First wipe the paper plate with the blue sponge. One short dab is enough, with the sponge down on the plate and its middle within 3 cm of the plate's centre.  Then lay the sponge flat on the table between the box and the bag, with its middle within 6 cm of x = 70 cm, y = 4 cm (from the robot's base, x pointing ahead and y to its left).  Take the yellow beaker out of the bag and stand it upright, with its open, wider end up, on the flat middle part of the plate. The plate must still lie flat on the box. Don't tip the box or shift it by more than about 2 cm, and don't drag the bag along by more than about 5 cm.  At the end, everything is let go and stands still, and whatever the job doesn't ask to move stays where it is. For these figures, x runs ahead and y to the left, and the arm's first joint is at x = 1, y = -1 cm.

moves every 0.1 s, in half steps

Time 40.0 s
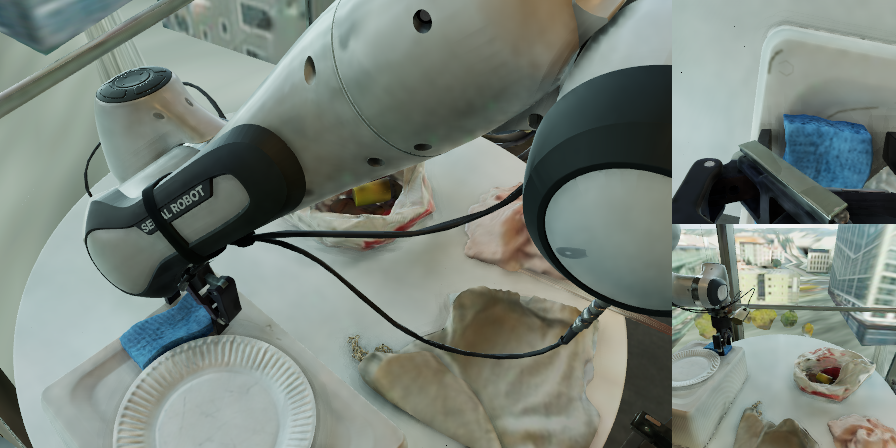C546 R454664365501600498583498444078e539541306

R502502504502494504500
R506500502
R506498500
R504496498
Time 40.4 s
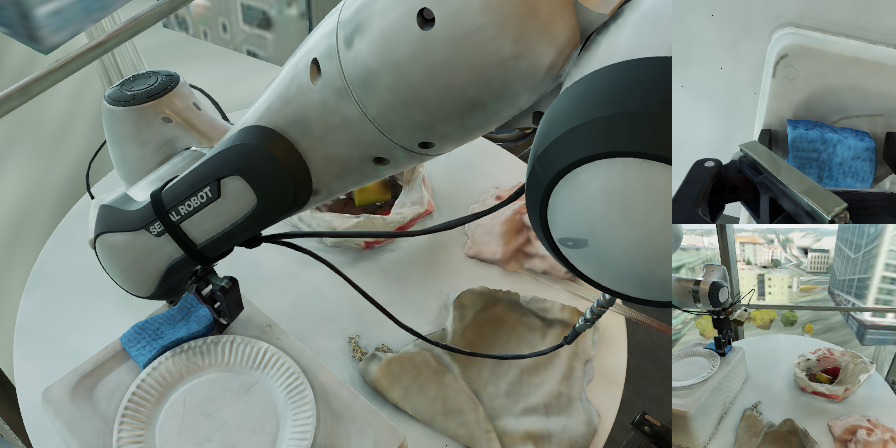C546 R454665366500600499584500446078e540541307

R504494496
R502492496
R504492498
R504494498
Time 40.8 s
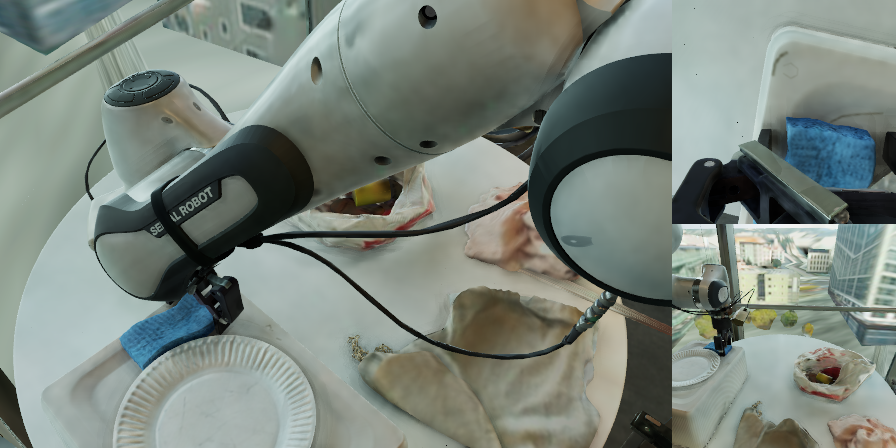C546 R454665366500600499584500446078e540540307

R504496498
hold
hold
hold
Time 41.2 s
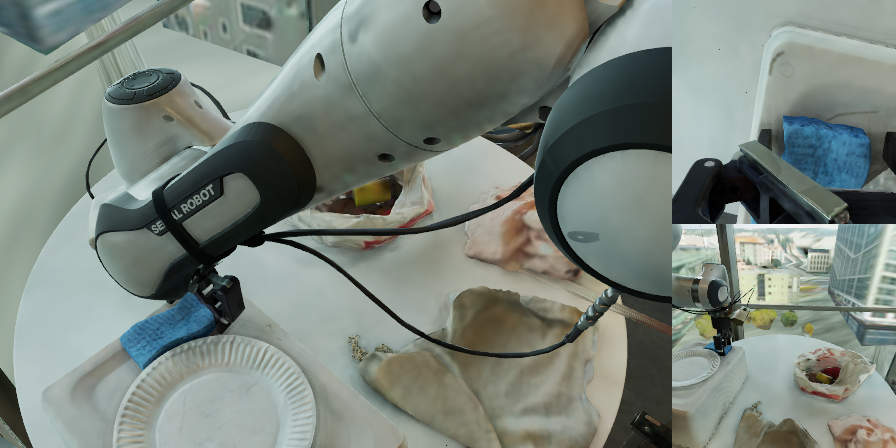C546 R454664365500600499584500446078e540540307

hold
hold
R498500502502500500460
R498500502502500500460
R498500502500500500460
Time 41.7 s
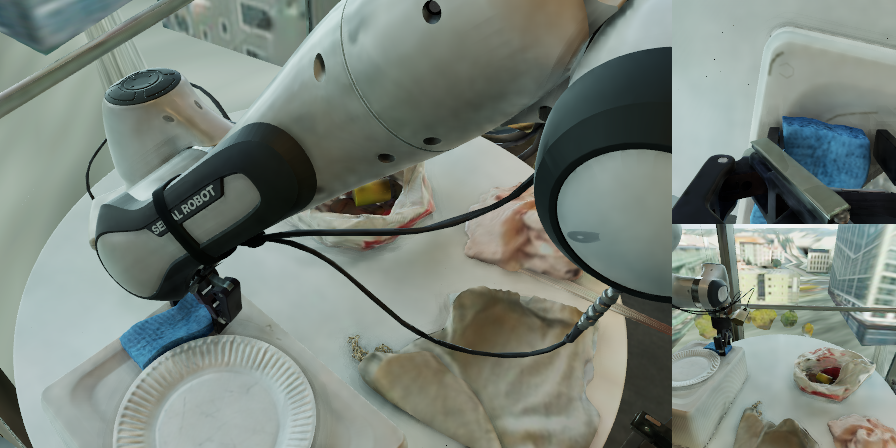C546 R454665365500600499584500446063e540540307

R498500500500500500460
R498500500500500500460
R498500500500500500460
R498500500500500500460
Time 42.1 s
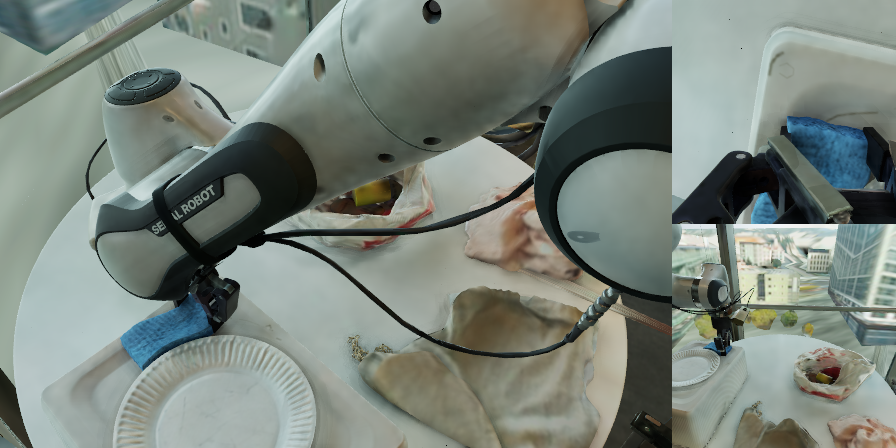C546 R454664365500600499584500446051e540539307

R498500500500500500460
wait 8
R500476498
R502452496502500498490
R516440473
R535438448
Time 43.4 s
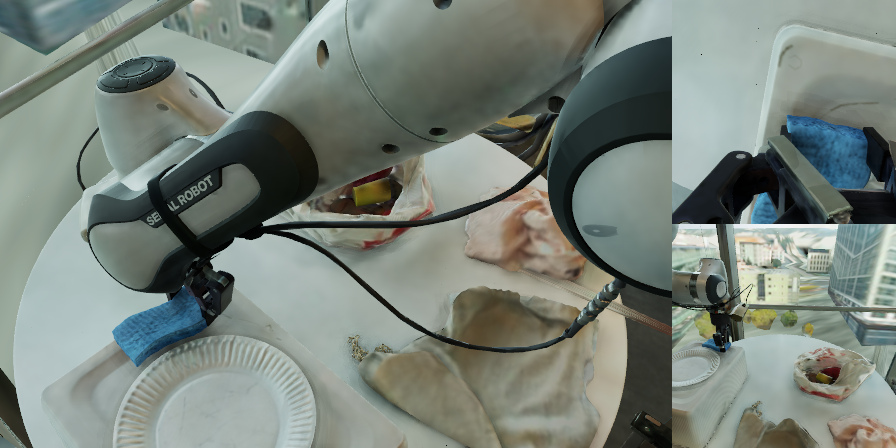C546 R453661365499600500585501447051e541538306

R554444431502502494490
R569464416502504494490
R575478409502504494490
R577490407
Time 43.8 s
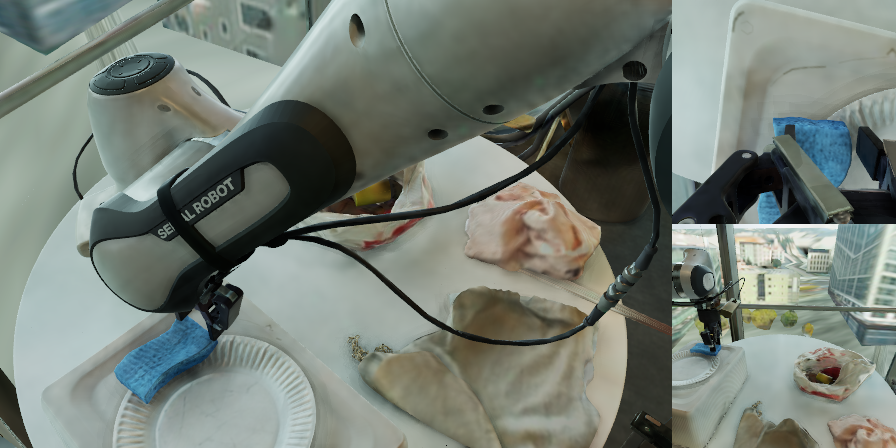C546 R459654354501600501585499447041e546528300

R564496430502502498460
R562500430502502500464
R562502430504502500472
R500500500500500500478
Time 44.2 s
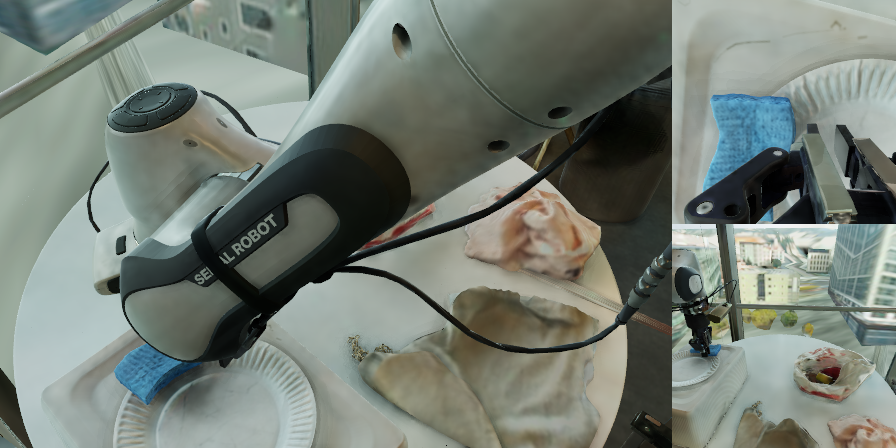C546 R465655345502600501585499447013e550523296

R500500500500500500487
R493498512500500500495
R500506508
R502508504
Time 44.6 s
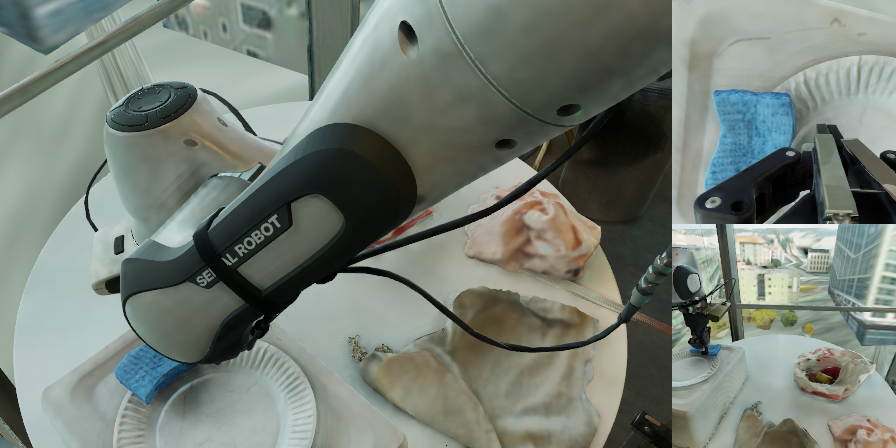C546 R464654344501600502585500448000e550522295

R502508504
R502488504498500498537
R500468504498500498537
R482434509498500498540
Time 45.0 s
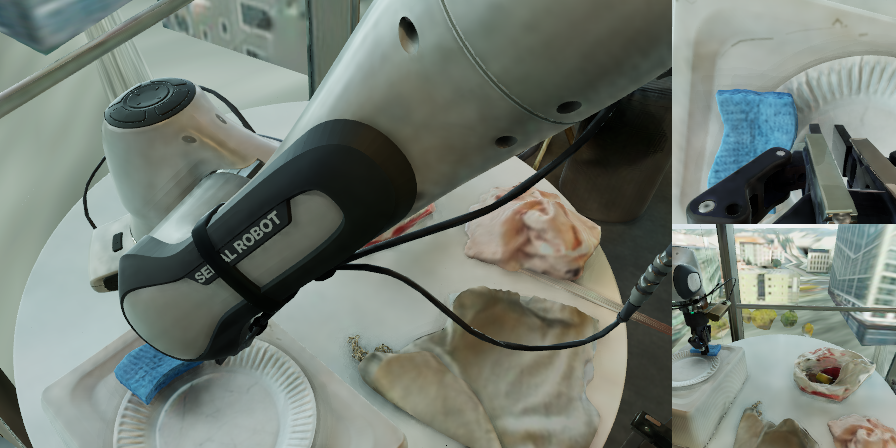C546 R464652345501600502585500447014e550522295

R467406512498500498540
R443398517496500500540
R427404522496500500540
R433428522494500500540
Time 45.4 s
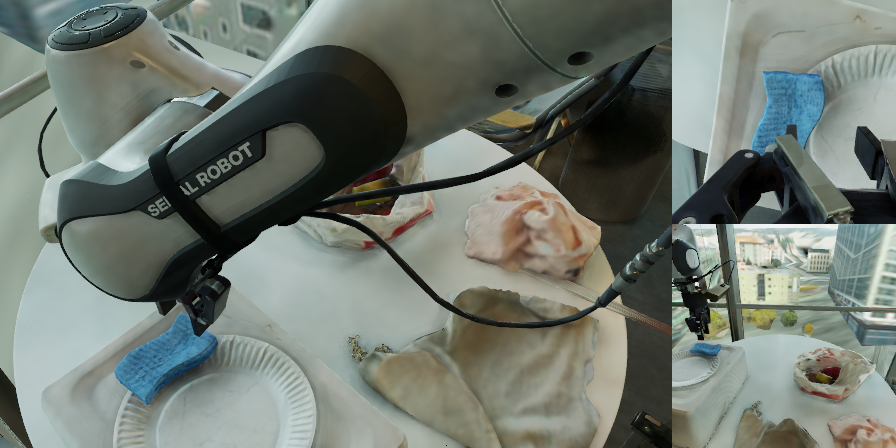C546 R456638347500600502585501448047e551521295

R441454519494502498540
R461484512494502498533
R474506508494502498525
R484516503494502498517
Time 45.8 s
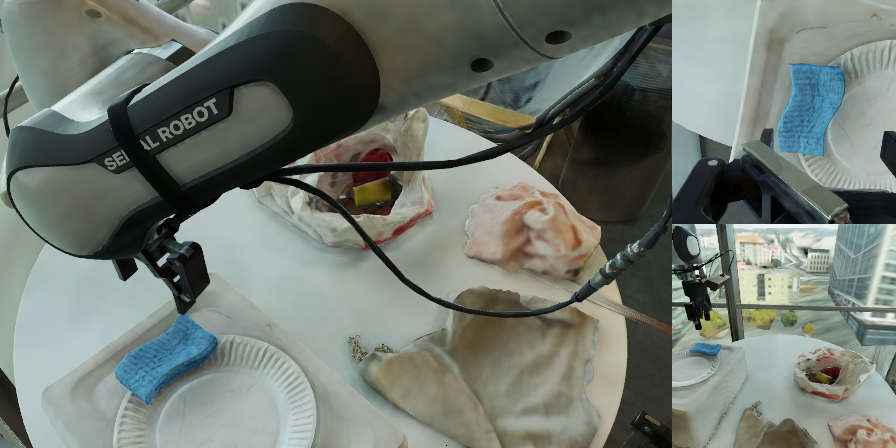C546 R451632349500600502585501448079e550522296

R490514501494502498509
R492510498494502498500
R494506496
R494504496
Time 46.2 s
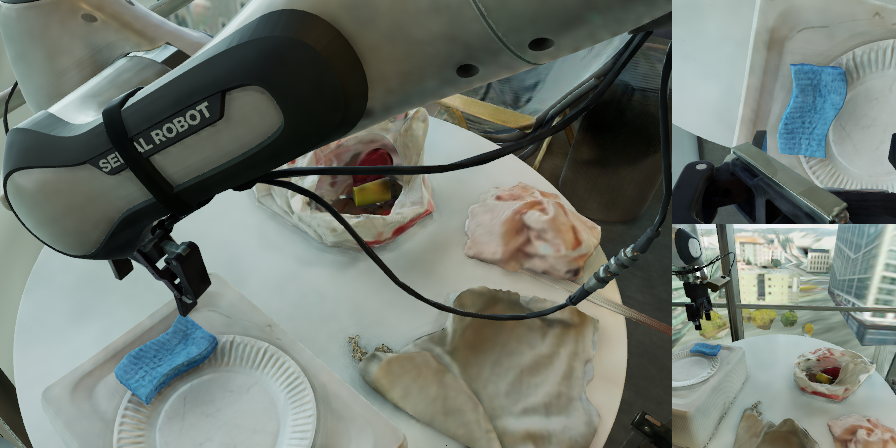C546 R450633350501600500585499448084e549524297

R494504498
R496502498
hold
hold
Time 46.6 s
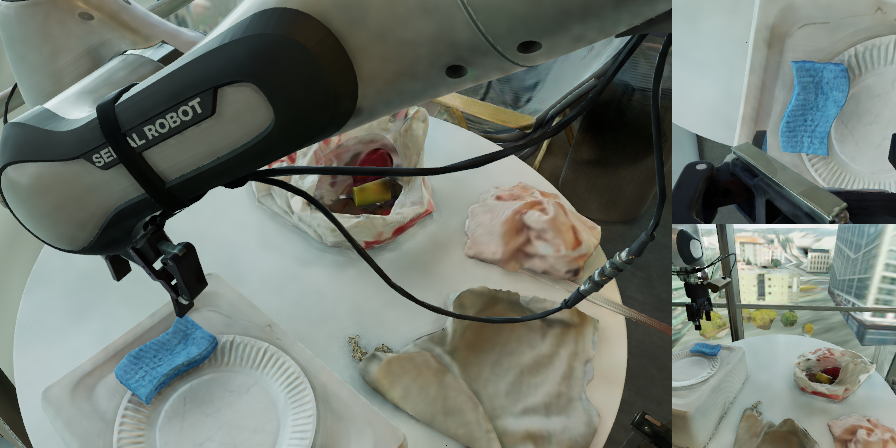C546 R449634349501600499585499447084e548525297

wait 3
R502512498502506500500
R500524496502514500500
R500548492502528500492
R497568488502540502492
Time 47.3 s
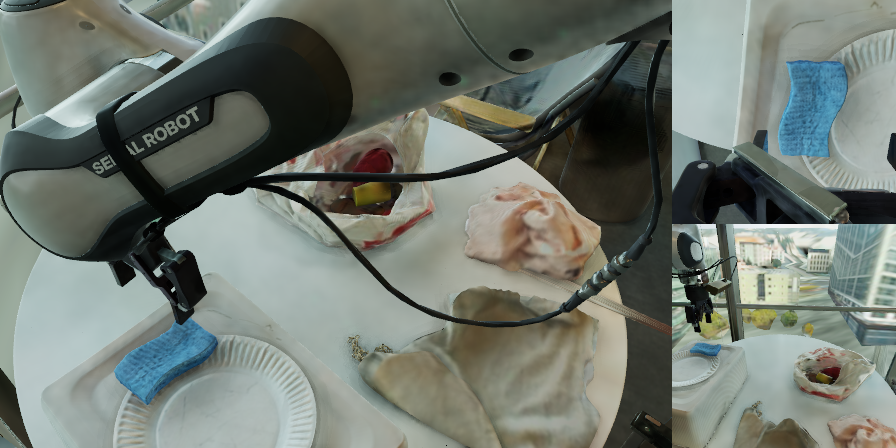C546 R450637349502600498581497441079e547526298

R493586488504546502488
R491590490506546504494
R494570494506536504495
R496560500508526504500
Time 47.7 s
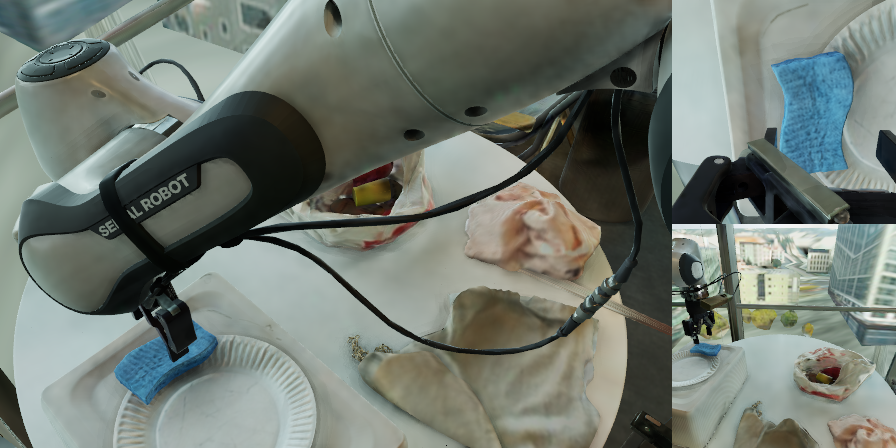C546 R449649346502600497568497427070e543530299

R498548502508518504500
R498540504508516504500
R500536504506512504500
R500532504506510504500
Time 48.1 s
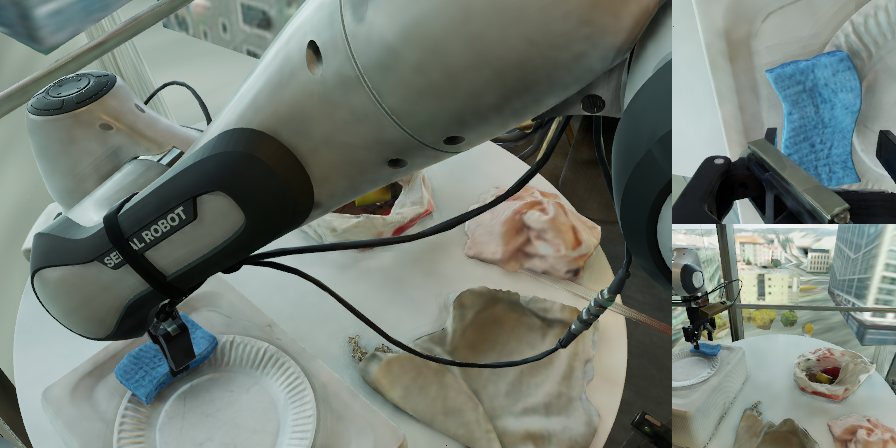C546 R448654346502600497564497423070e541532299

R500528506506506504500
R500524506506506502500
R500524506506504502500
R498522506506504504500
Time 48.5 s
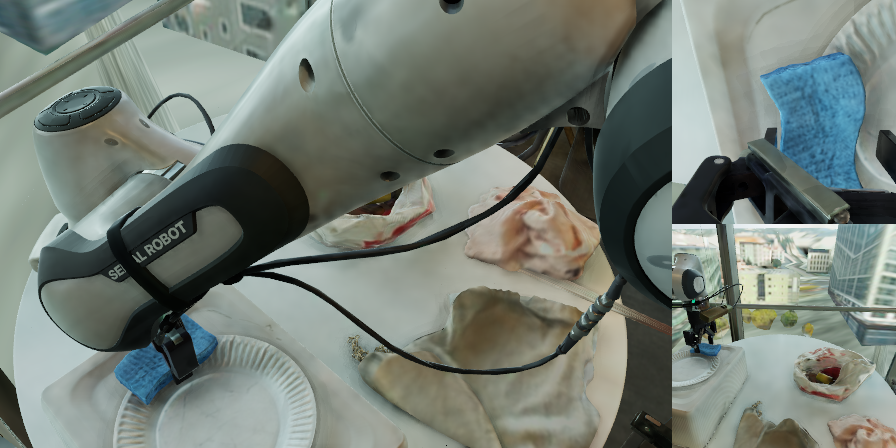C546 R449658346502600497563496422070e540534300

R496522508508504504500
R496516508508504504500
R498510508506504504500
R498506508506504504500
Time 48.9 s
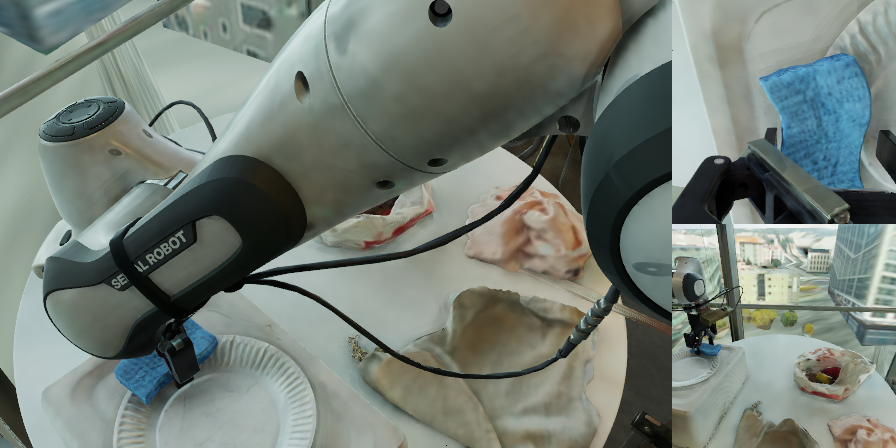C546 R449660346502600497563497422070e540535300

R498504508506504504500
R498502508506504504500
R498502508506504504500
R500504504506502502500
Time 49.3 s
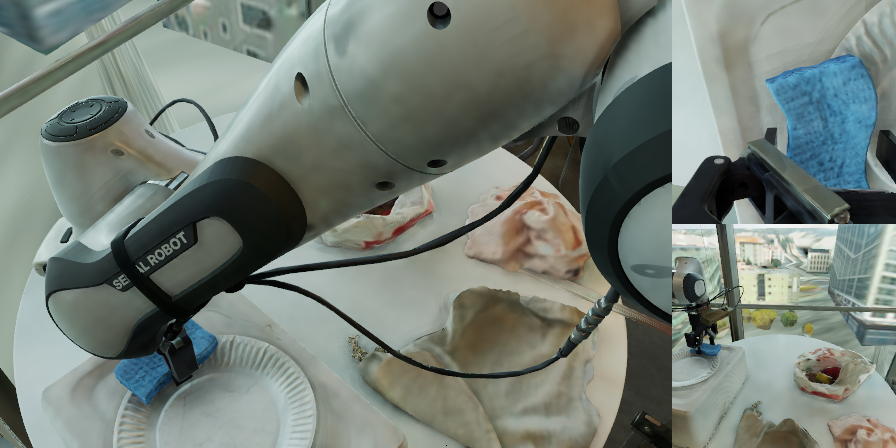C546 R448660347500600498562498422070e540535300

hold
R502502498
hold
hold
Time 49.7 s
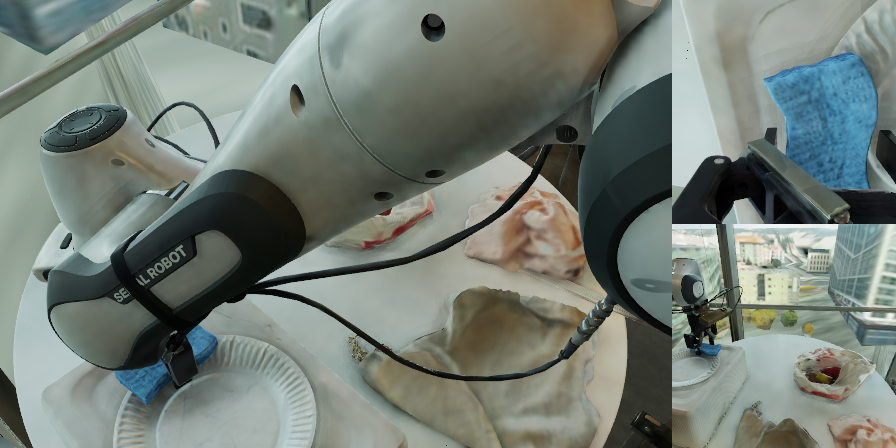C546 R448661346500600500562500421070e539535299

R504496502
R502496502
hold
hold
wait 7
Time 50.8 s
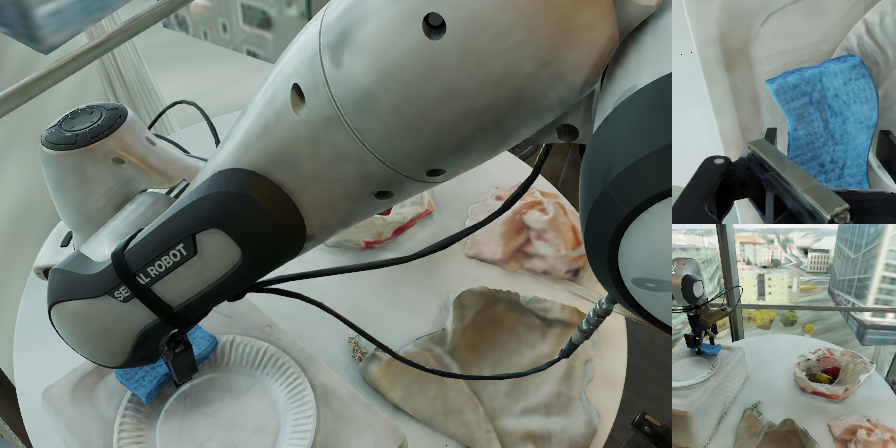C546 R448661347500600500562500421070e539535299

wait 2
R504500498
R504502498
R504502498500500500460
R502500498500502500460
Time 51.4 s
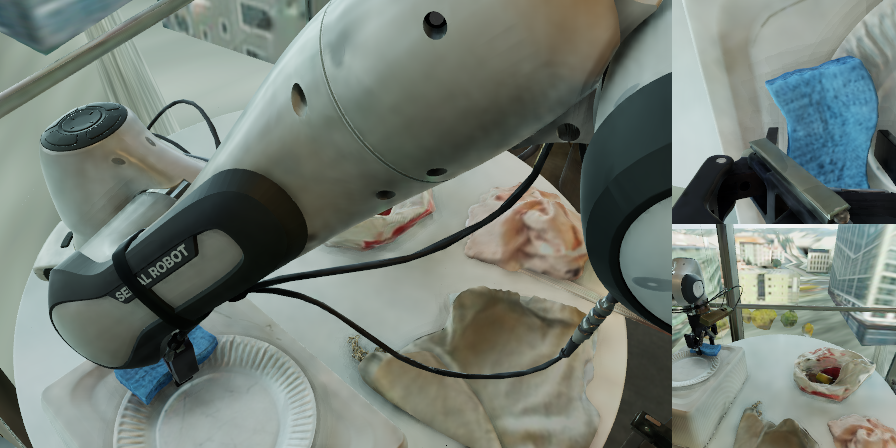C546 R448661347500600500562500421064e539535299

R502500498500502500460
R500498498500502500460
R500500498500500500460
R500500500500500500460
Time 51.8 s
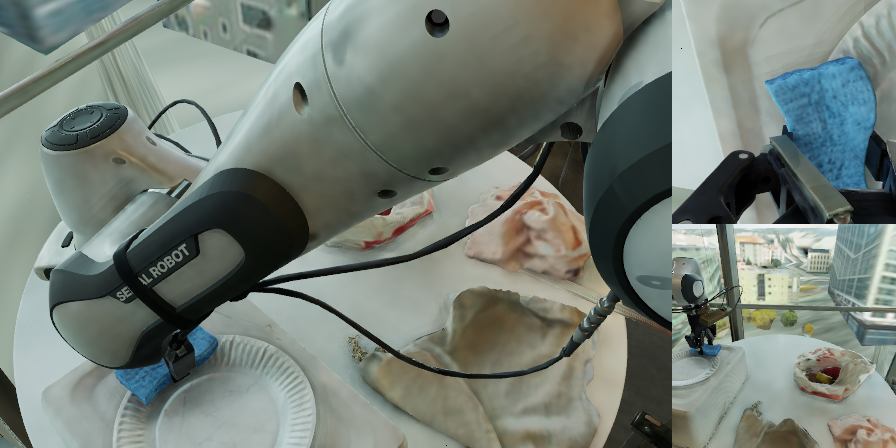C546 R449661347501600500562500421048e539534299

R498500500500500500460
R498500500500500500460
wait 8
R500478500
R502456498502500498490
R524438473504500496490
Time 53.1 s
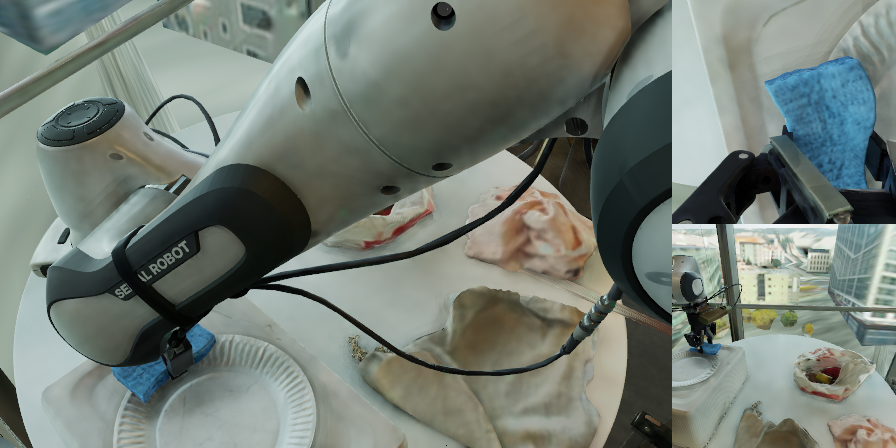C546 R448658347500600501562501421048e540533298

R551428445504500492490
R570446424503500490490
R583468411503500490490
R585486415504502492490
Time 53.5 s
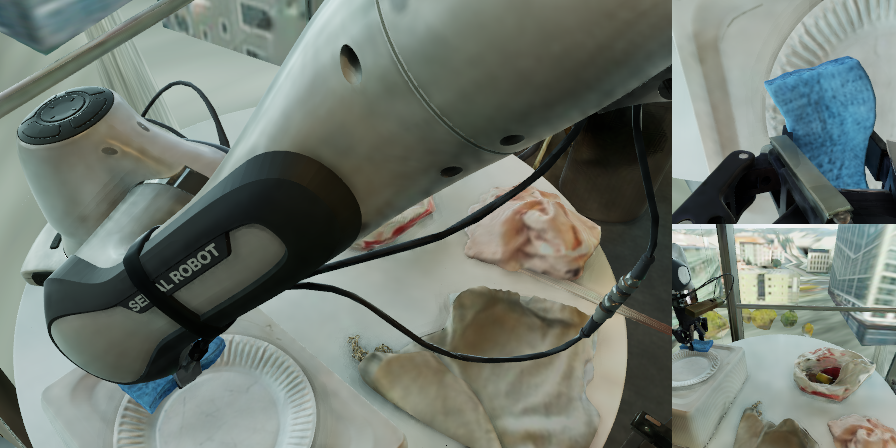C546 R453651340503600503562501421048e545526294

R580512425504502494490
R567528440
R548528461
R533536478
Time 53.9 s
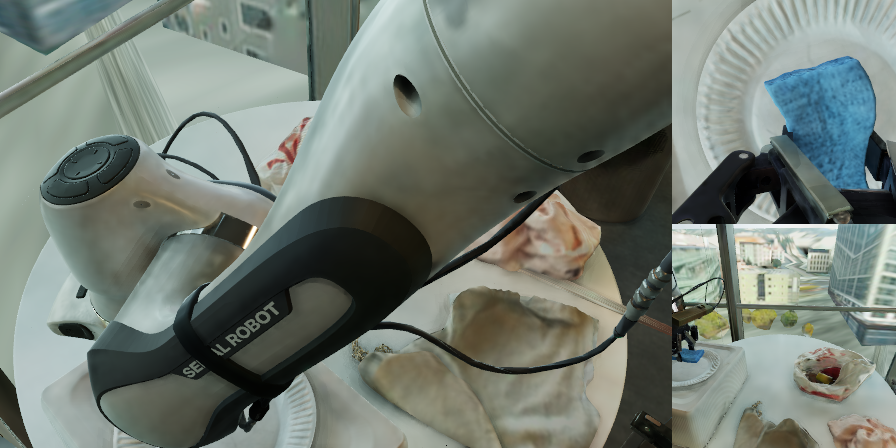C546 R464654328507600504561499421048e549520289

R518536491
R510536497
R504534502
R498534504
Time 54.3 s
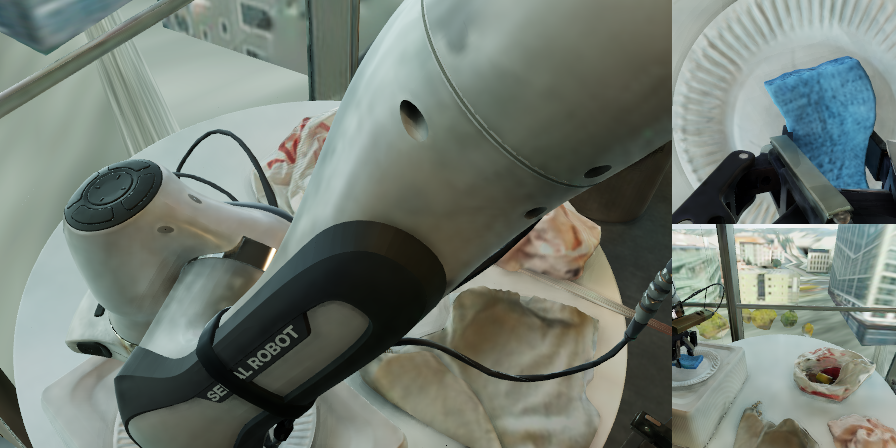C546 R466658327507600504561499421048e549520289

R494536506
R492536506
R492536506
R492536508
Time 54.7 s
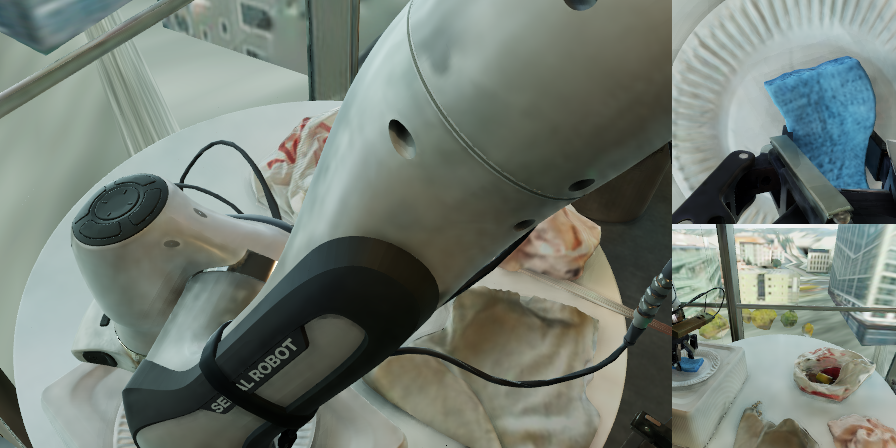C546 R466661327506600504561499421048e548522290

R492532508
R492526508
R492520508
R490516509
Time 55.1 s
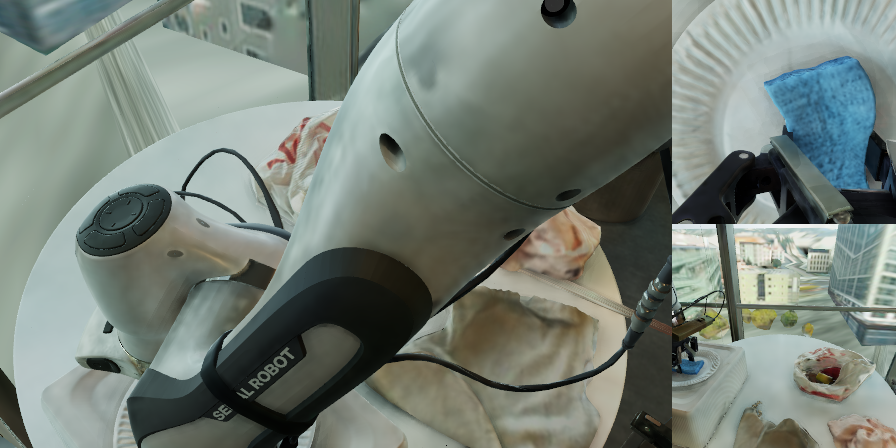C546 R466663327506600504561499421048e547523290

R491514511
R492512508
R494510508
R494506506
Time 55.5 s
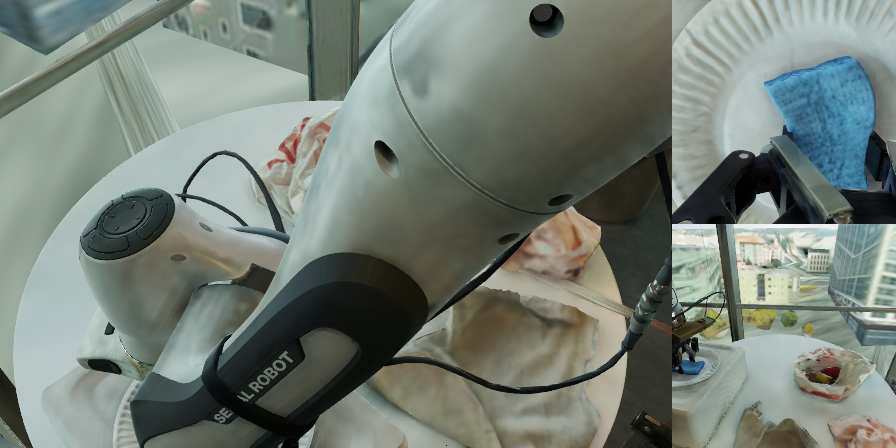C546 R466664327506600504561500421048e546523290

R496504506
R496506504
R498504502
R500504500
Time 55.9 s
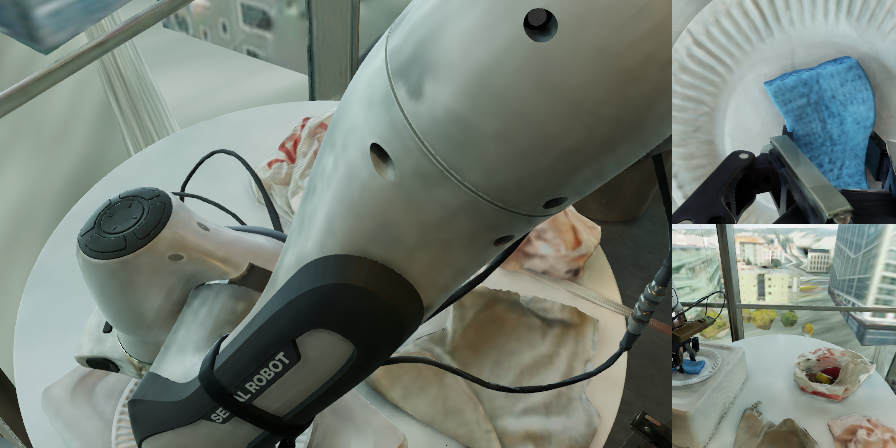C546 R465664328505600505561501421048e546523290

R500504500
R500504500
R500480500
R502456502
R514442525
R529430544
R541426556
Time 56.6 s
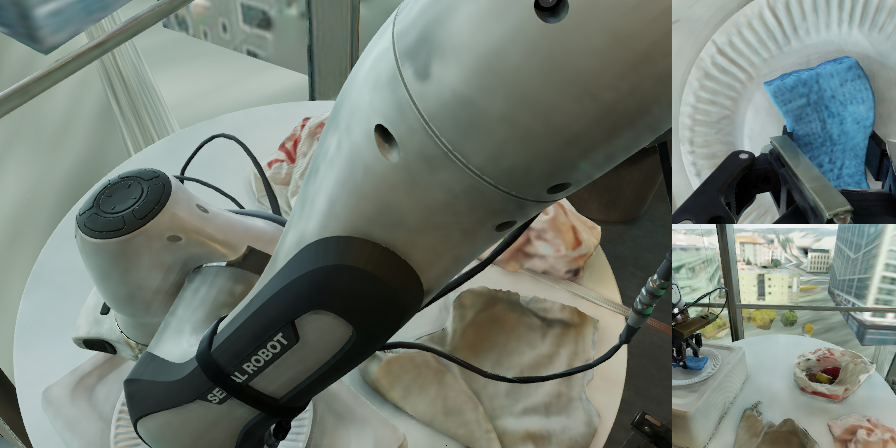C546 R465661332504600506560502420048e547523291

R552436569498496494490
R558450573496496494490
R559464577496496494490
R549472553496496496490
